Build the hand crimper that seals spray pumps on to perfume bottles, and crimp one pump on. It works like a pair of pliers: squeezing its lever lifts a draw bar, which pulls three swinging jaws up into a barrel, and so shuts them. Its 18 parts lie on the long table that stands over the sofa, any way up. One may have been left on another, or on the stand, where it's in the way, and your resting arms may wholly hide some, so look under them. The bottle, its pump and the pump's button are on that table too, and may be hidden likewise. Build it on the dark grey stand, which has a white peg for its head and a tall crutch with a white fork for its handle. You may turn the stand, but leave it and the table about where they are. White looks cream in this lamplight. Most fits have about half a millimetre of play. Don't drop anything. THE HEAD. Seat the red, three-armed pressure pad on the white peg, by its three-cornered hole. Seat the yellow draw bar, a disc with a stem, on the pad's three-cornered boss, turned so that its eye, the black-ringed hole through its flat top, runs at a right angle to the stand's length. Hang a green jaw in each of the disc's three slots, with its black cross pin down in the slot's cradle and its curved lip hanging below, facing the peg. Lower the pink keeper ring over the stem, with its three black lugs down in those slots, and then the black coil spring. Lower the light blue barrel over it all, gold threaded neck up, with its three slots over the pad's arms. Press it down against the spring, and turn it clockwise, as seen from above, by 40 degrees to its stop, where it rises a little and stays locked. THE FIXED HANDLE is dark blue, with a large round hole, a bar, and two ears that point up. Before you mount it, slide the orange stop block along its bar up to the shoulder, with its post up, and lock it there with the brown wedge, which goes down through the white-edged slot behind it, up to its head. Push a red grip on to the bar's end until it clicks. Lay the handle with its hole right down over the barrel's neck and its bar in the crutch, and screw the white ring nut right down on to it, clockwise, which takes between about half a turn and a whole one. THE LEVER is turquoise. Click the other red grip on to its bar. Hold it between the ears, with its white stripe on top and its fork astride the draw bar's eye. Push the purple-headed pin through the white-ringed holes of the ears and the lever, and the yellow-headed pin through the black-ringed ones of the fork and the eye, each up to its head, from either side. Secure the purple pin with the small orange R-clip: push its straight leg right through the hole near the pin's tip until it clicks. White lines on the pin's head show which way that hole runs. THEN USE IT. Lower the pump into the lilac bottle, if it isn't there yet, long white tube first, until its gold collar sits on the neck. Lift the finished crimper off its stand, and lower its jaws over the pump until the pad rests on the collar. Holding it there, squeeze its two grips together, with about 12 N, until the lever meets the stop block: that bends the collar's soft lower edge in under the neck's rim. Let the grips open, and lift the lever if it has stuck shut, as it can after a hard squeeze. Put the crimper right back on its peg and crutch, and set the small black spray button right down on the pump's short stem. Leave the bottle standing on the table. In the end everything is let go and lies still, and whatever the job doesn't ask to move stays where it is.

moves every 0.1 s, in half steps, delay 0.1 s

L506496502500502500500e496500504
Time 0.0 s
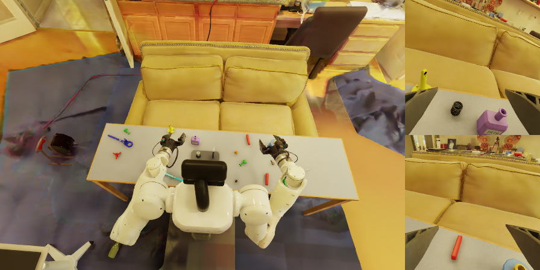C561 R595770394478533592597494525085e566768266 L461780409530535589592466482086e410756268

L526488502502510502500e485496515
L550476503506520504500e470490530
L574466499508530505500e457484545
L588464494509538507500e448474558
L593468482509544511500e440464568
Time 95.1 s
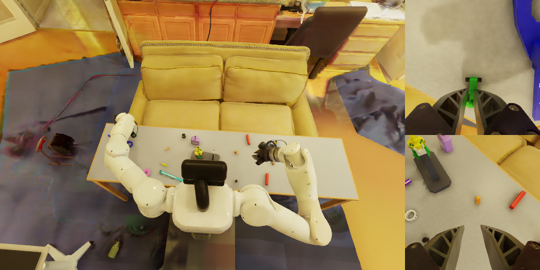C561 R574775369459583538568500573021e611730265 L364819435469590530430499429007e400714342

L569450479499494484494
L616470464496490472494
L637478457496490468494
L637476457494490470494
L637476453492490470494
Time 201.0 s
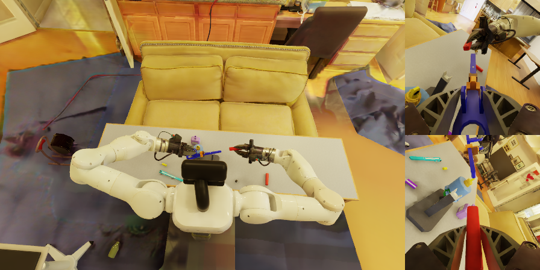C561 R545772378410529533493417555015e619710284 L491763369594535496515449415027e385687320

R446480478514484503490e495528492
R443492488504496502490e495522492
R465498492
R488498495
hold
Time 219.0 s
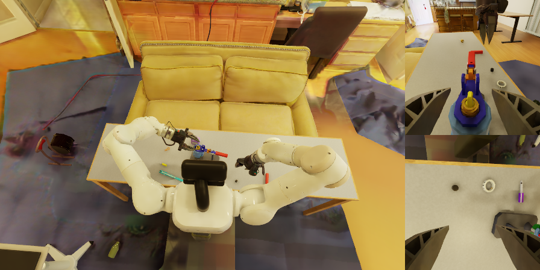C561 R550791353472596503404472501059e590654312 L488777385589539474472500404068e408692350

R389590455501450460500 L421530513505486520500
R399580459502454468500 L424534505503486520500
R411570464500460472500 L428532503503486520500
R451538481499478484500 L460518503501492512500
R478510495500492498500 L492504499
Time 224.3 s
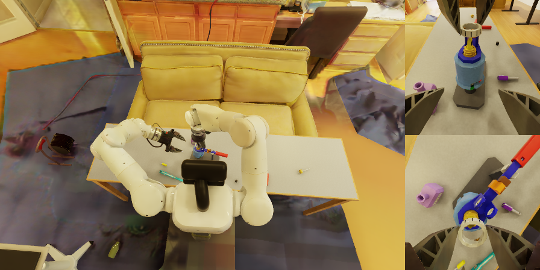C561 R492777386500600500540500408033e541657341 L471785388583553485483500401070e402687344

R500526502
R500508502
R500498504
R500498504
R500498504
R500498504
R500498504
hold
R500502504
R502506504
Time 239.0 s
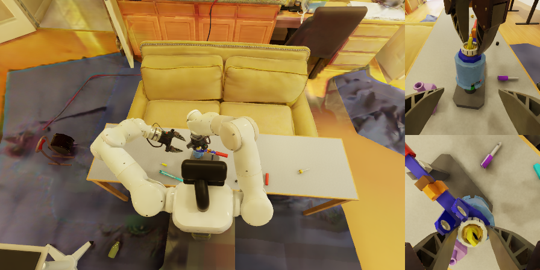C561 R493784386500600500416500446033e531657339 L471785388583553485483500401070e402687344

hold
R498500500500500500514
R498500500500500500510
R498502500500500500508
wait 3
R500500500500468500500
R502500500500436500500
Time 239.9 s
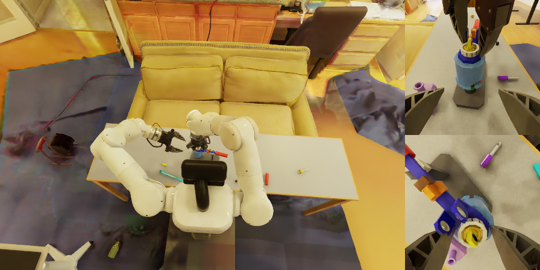C561 R493784387500600501419501441042e532657339 L471785388583553485483500401070e402687344

R496500494498428504500
R493500492498428502500
R493500492496428502500
R494500494496428502500e490498497
R498500498498428502500e475490490
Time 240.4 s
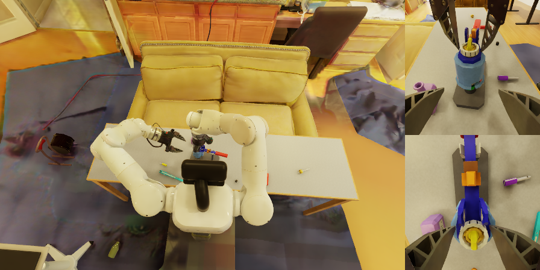C561 R491784386498600499481499402042e542661345 L471785388583553485483500401070e402687344

R508498499502426498500
R506498502502428498500
R504498498500428498500
R504500500500460498500
R504500502500492500500
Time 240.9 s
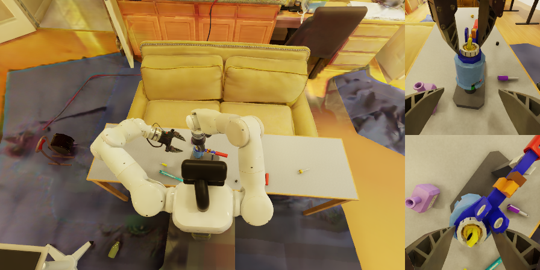C561 R492784386499600500538500408042e538660343 L471785388583553485483500401070e402687344

R502500500500500500460
R502498500500500500460
R502500500500500500467
R502500500500500500467
R502500500500500500467
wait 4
R500500500500508500490
R500500500500516500490
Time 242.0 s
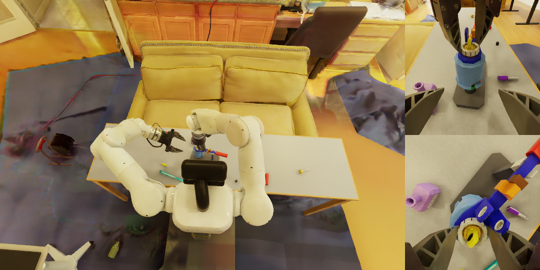C561 R492784386499600500539500408033e538660343 L471785388583553485483500401070e402687344

R500500500500526500490
R500500500500534500490
R500500500500534500490
R498502498498534500490
R498502498498534500490
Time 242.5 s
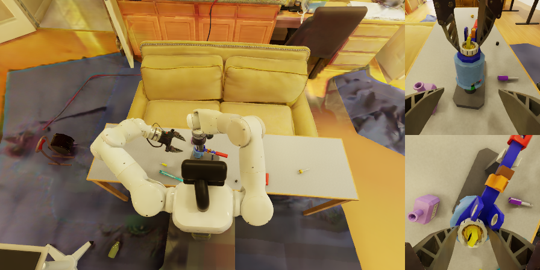C561 R493784386499600500509500400033e539660343 L471785388583553485483500401070e402687344

R498502500500534500490
R498500500500536500490
R498502496500534500490
R498502498500534500490
R498502496498534500490
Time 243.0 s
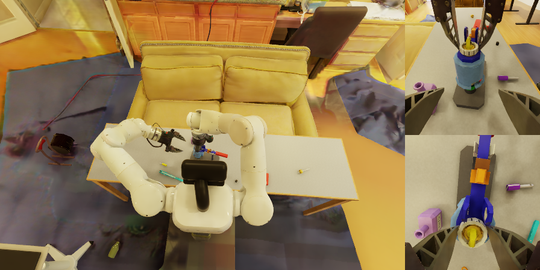C561 R493784387499600501480500402033e541660344 L471785388583553485483500401070e402687344

R498502498498534500490e481490491
R498502498500534500490e473486486
R504500504502534498490
R504500500500534498490
R502500500500534500490
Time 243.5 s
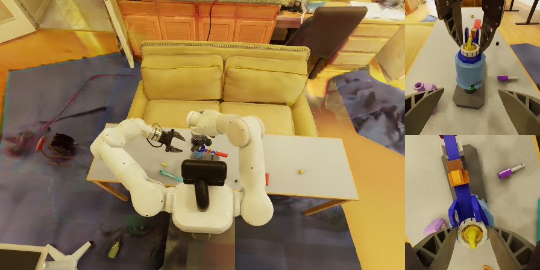C561 R492784386499600500449499414033e538659342 L471785388583553485483500401070e402687344

R500500500500534500490
R500500500500534498490e473490486
R500500500500534498490
R502500502502534500490
R502500502502534500490
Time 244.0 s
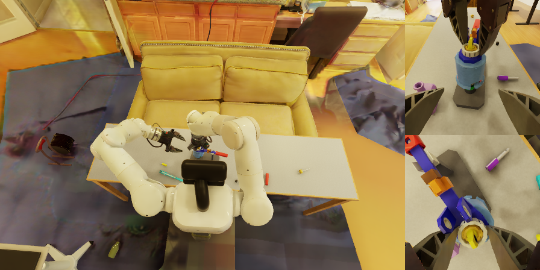C561 R492784386499600500424499436033e533657340 L471785388583553485483500401070e402687344

R502500500500518498490e500500500
Re511504507
hold
hold
hold
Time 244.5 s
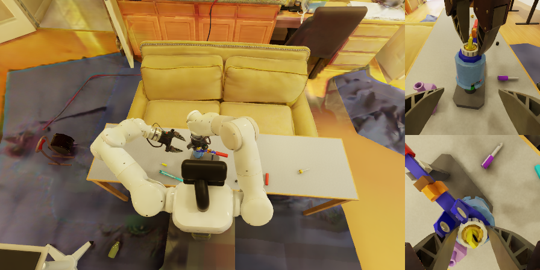C561 R493784386500600500417500445033e532657339 L471785388583553485483500401070e402687344

hold
R498500500500500500514
R498500500500500500510
R498500500500500500508
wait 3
R500500500500468500500
R500500498500436500500
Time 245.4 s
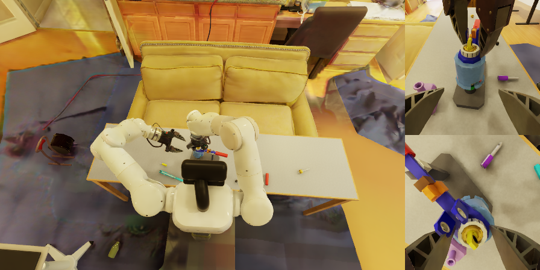C561 R493784387501600501423501436042e534658340 L471785388583553485483500401070e402687344

R494500496498430504500
R492500495498430504500
R494500494498428502500
R494500494498428502500e488498497
R498500496498428500500e475490490
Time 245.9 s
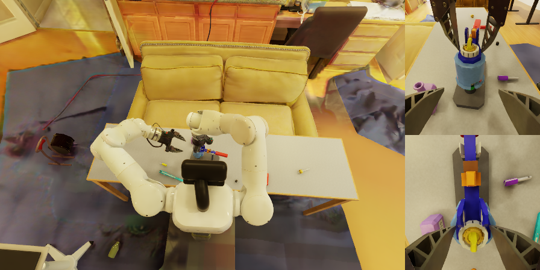C561 R491785386498600500482500402042e542661345 L471785388583553485483500401070e402687344

R508498501500428498500
R504498502500430500500
R504498502500428498500
R504498500500460498500
R502498502500492500500
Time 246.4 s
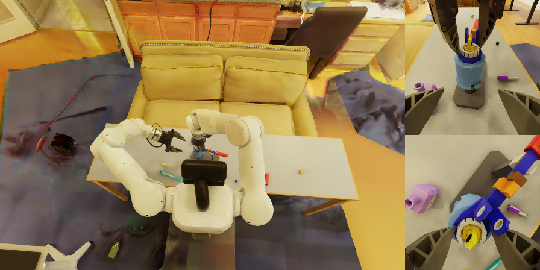C561 R492784386499600499538500408042e538661344 L471785388583553485483500401070e402687344

R502498502500500500460
R502498500500500500460
R504500500500500500466
R504500502500500500466
R502500500500500500466
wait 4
R500500500500508500490
R500500500500516500490
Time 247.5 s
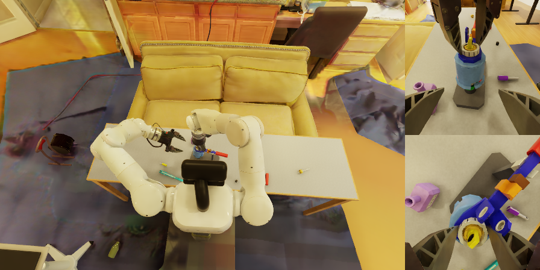C561 R492784386499600499539500408034e538660343 L471785388583553485483500401070e402687344

R500500500500526500490
R500500500500532500490
R500500500500534500490
R500500500500536500490
R500500500500536500490
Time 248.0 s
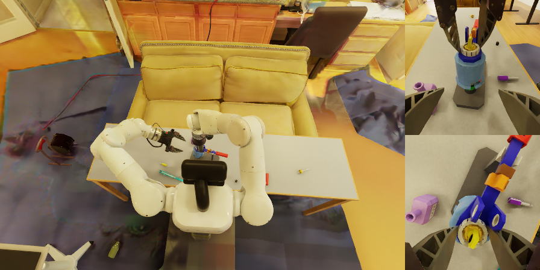C561 R493784386499600500509500400034e540661344 L471785388583553485483500401070e402687344

R498500500500534500490
R500500500500534500490
R500500500500534500490
R498500500500534500490
R498500500500536500490
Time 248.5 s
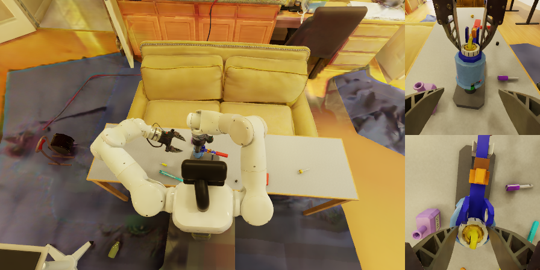C561 R493784386499600500480500402034e541661344 L471785388583553485483500401070e402687344

R500500498500534500490e481490489
R500500498500534500490e471484486
R502500502500534498490
R502500502500534500490
R502500502500534500490
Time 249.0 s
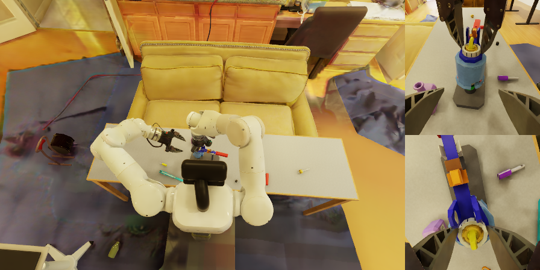C561 R492785386499600500449500414034e538659342 L471785388583553485483500401070e402687344

R502500500500534498490e473490488
R502500500500534498490e471490486
R502500502500534500490
R502500500500534500490
R502500500500534498490
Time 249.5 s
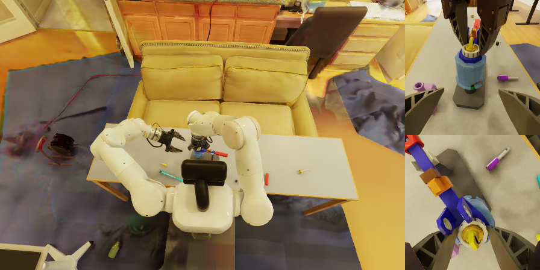C561 R492785386498600500424499435034e533657340 L471785388583553485483500401070e402687344

R502500500500518498490e498500500
Re510504505
hold
hold
hold
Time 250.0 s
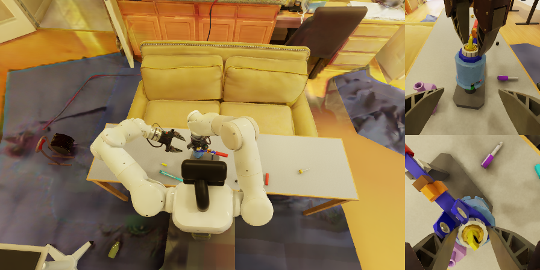C561 R493785386499600500417500445034e532657339 L471785388583553485483500401070e402687344

hold
R498500500500500500514
R498500500500500500510
R500500500500500500507
hold
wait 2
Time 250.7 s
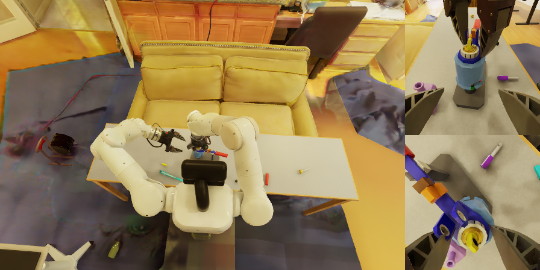C561 R493785386499600500417500444043e533657340 L471785388583553485483500401070e402687344

R498500500500468500500
R498500500500436500500
R492500495498430502500
R492500495498430502500
R494500494498428502500
R494500496498428502500e492498497
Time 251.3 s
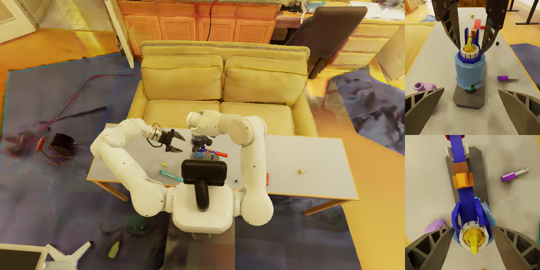C561 R493785387500600501469501405043e541661344 L471785388583553485483500401070e402687344

R496500494498428502500e477490489
R506498500500428498500
R506498502500428498500
R504498502500428498500
R506498502500460498500
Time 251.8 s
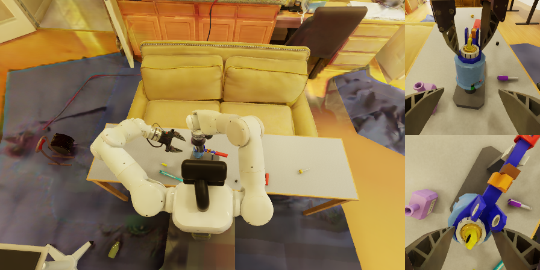C561 R492785386499600499537500407043e538661344 L471785388583553485483500401070e402687344

R504498502500492500500
R502500500500500500460
R502500500500500500460
R502500500500500500467
R502500500500500500467
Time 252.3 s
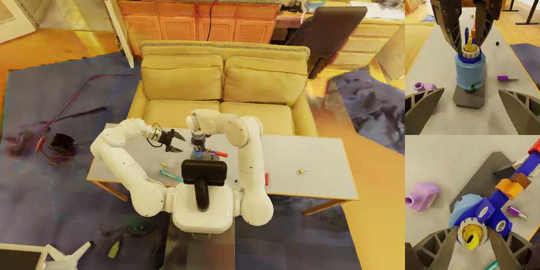C561 R492785386499600499540500409033e538661343 L471785388583553485483500401070e402687344

R502500500500500500467
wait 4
R500500500500508500490
R500500500500516500490
R500500500500526500490
R500500500500532500490
R500500498500534498490
R500500498500536498490
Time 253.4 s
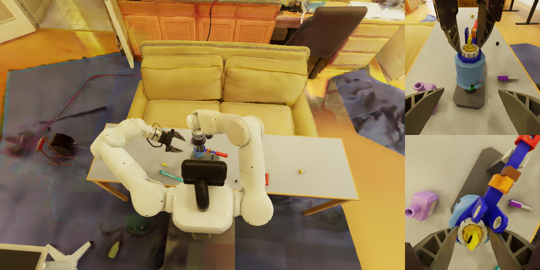C561 R492785386499600500517500401033e539661344 L471785388583553485483500401070e402687344

R500500500500534500490
R502500500500534500490
R500500500500500500490
R500500500500500500490
R500500500500510500490
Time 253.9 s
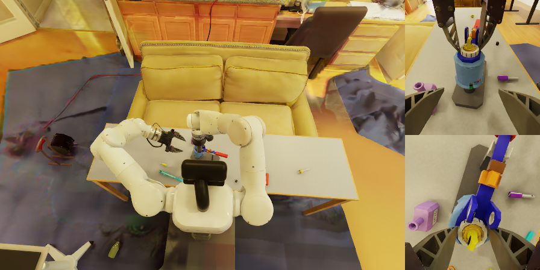C561 R493785387499600501499501400033e540661344 L471785388583553485483500401070e402687344

hold
hold
hold
R500500500500500500514
R500500500500500500510
R498500500500500500508
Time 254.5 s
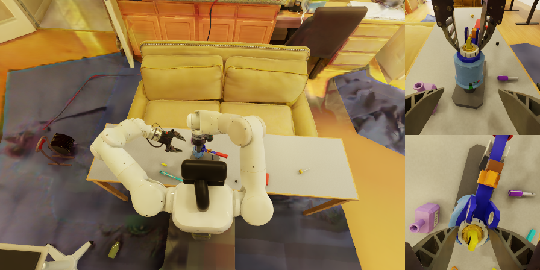C561 R493785387499600501497501400038e540661344 L471785388583553485483500401070e402687344

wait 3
R500500500
R500500502
R500500502500500500460
R500500502500500500460
R502500500500500500467
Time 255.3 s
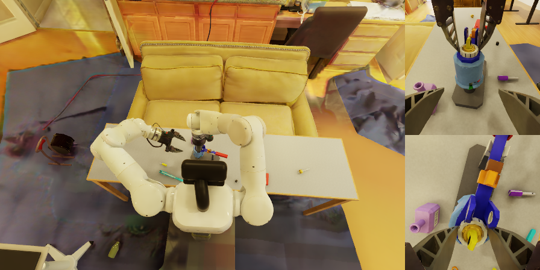C561 R493785387499600501497501400033e540661344 L471785388583553485483500401070e402687344

R502500500500500500467
R500500500500500500467
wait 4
R500500500500508500490
R500500500500516500490
R500500500500500500490
R500500500500500500490
hold
